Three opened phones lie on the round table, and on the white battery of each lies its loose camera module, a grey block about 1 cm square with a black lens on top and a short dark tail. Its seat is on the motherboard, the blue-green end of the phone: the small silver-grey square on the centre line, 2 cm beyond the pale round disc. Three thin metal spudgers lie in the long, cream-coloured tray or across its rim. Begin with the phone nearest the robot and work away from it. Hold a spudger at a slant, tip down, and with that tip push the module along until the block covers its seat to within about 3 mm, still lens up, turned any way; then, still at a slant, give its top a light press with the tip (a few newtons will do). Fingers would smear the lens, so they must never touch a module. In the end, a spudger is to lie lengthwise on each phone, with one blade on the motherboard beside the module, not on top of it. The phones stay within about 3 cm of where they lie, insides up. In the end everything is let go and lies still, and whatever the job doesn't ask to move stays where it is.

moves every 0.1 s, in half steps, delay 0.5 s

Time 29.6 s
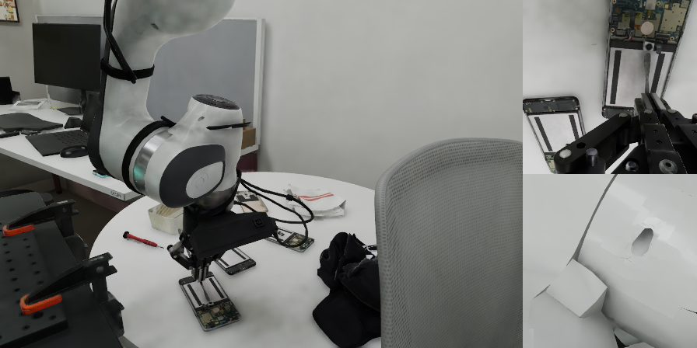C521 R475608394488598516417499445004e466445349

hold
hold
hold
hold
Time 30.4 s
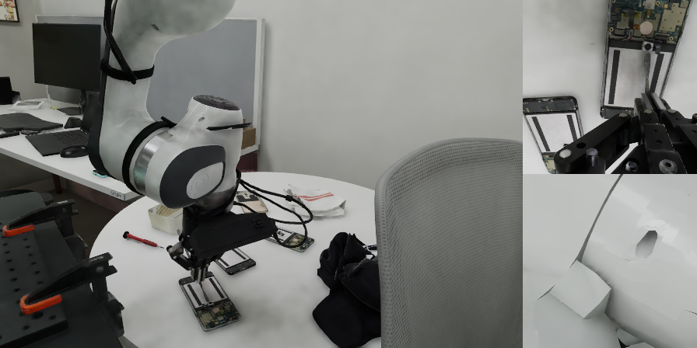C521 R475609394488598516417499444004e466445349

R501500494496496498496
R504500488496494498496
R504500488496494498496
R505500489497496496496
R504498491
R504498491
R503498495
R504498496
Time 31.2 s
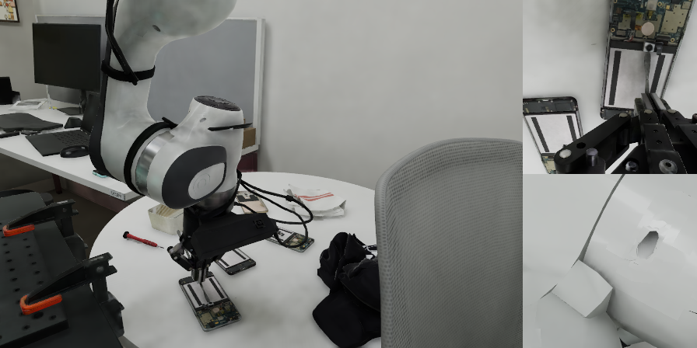C521 R475609394488598515418499443004e466446349

R504496497
R504496497
R503496499
R503496499
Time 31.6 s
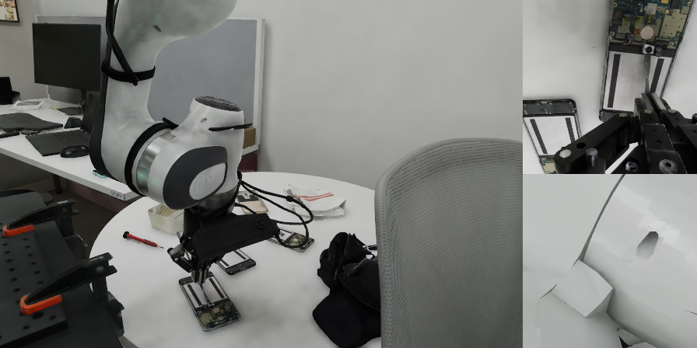C521 R475609393488598515419498442004e466446349

R500496500
R499496502
R497496501
R497496501
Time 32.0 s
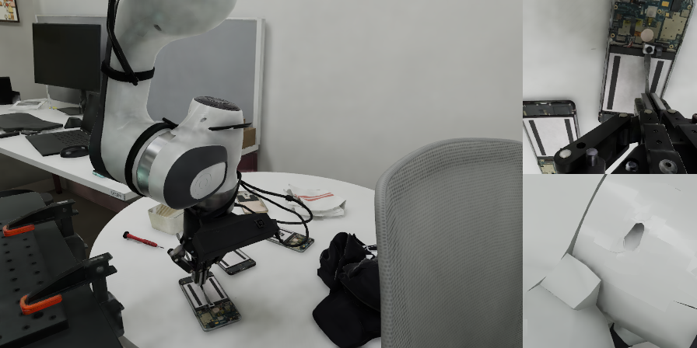C521 R475609393488598514419499441004e466445351

R497496501
R496496500
R500498496
R502498492
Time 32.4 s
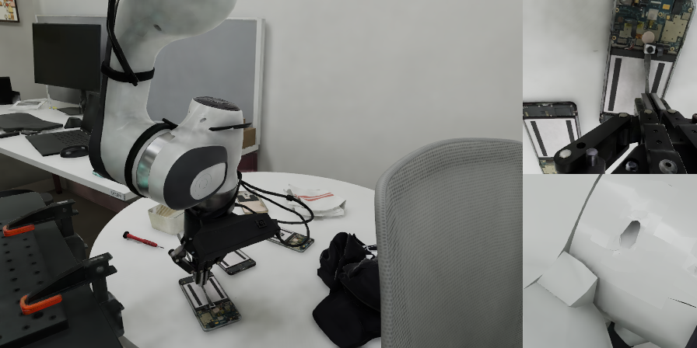C521 R476609392489598514419499441004e466445351

R504498488
R504498488
R503500490
R499500493
R498500495
R497500496
R497500496
R497500496
hold
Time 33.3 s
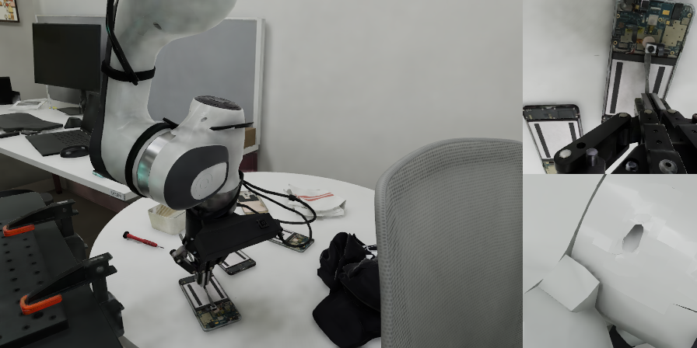C521 R477609392490598514419500442004e466445350

hold
hold
hold
hold
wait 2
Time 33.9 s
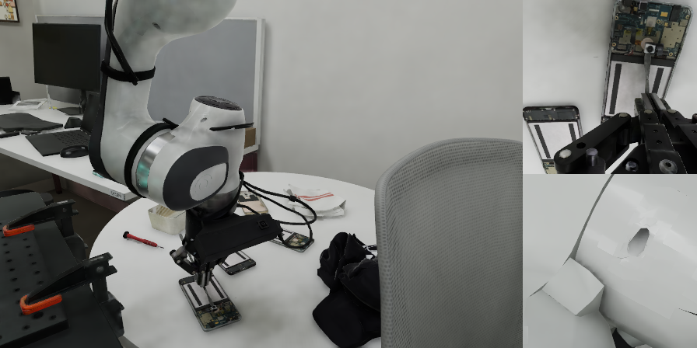C521 R477609391489598514418500442004e466445349

hold
hold
R506500496498500499496
R509500491
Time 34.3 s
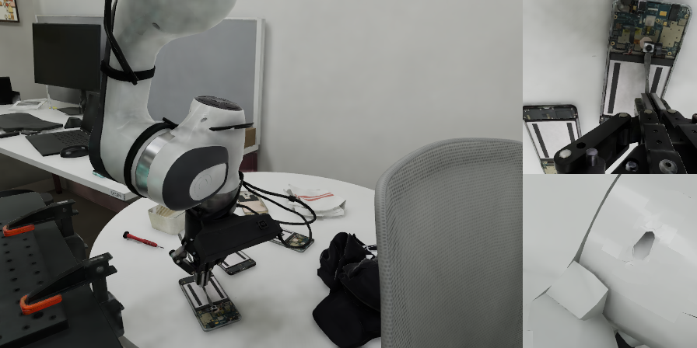C521 R476609391489598514419499442004e466445349

R512500490
R511500492
R509500495
R507500499
R504500500
R506500501
R504500500
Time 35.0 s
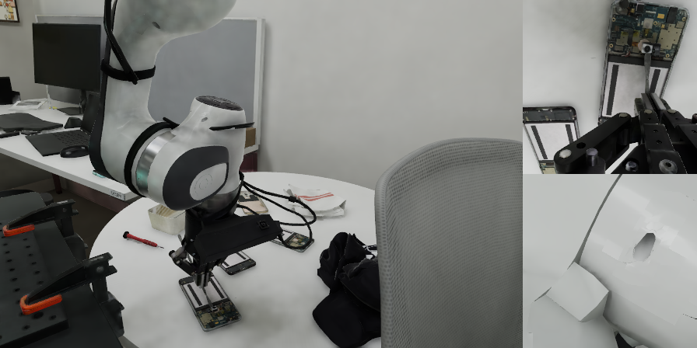C521 R477609390489598514419499442004e466445349

R504502500
R504502502
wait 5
R502502496498500499496
R504504491
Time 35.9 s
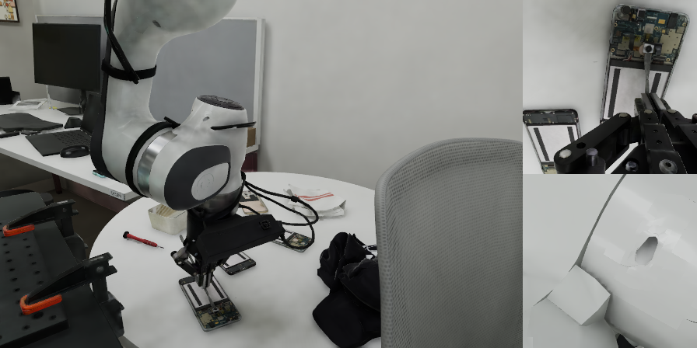C521 R478609390489599513419499442004e466445348

R507504490
R504504491
R504502493
R502502492
R501502494
R501502494
R503502495
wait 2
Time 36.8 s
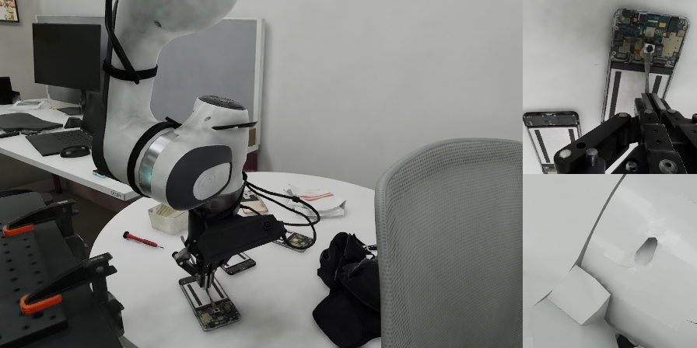C521 R478609389489599513419499442004e466445348

hold
hold
hold
R500502496498492499496
R501502489497484496496
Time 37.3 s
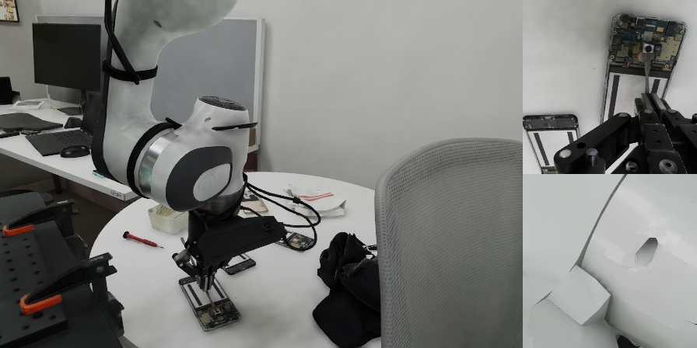C521 R478609388489599512419499442004e466445348

R501502489496486498496
R501502494496490498496
hold
hold
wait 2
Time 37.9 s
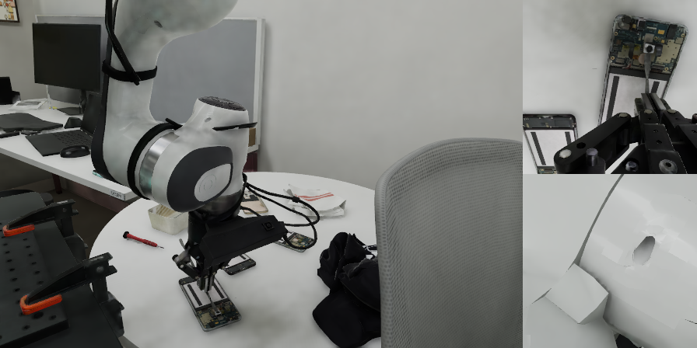C521 R478609388490599512421499438004e466445348

hold
hold
hold
hold
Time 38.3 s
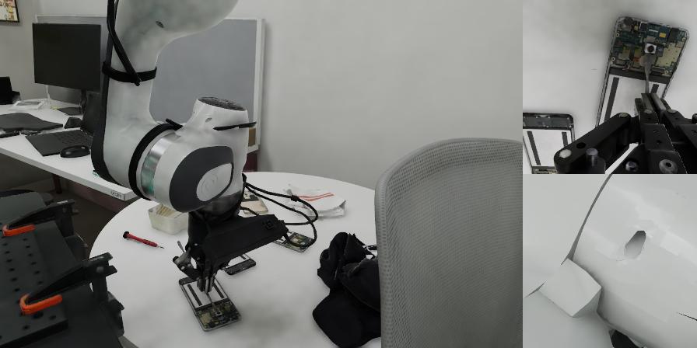C521 R479609387490599511423499436004e466445349

R502498496
R504498493
R504498493
R503498495
R502498496
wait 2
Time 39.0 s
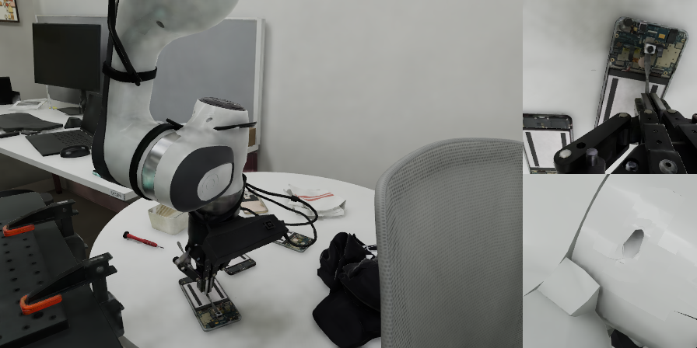C521 R479610387490599510423499436004e466445349

R496494503
R493490505
R492484507503502499496
R490476506
R493476501
R496476498
R494482499
R493488496503502499496
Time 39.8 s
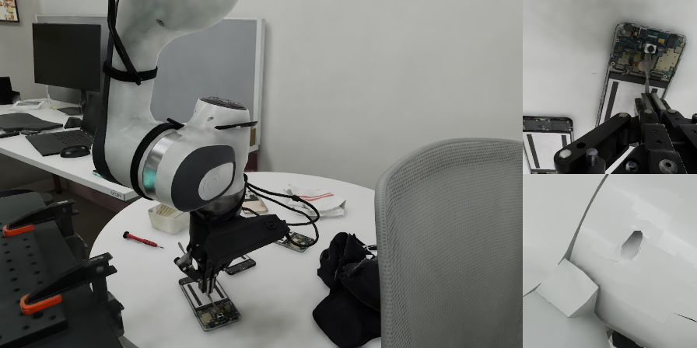C521 R479609386490599510424499436004e466444349

R493494496
R490500497
R491502500
R490502502
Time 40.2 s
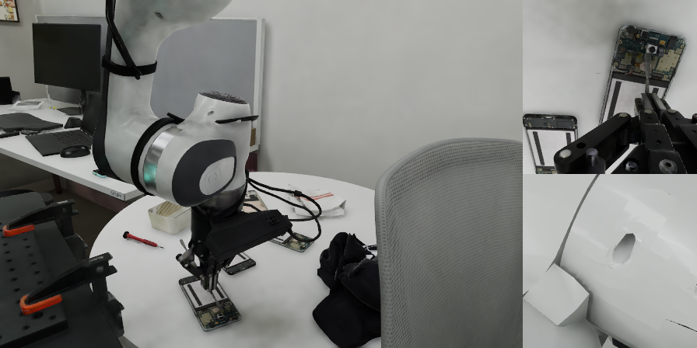C521 R481607386492599510423500436004e465443349

R491504505
R490504506
R489506508
R489506508
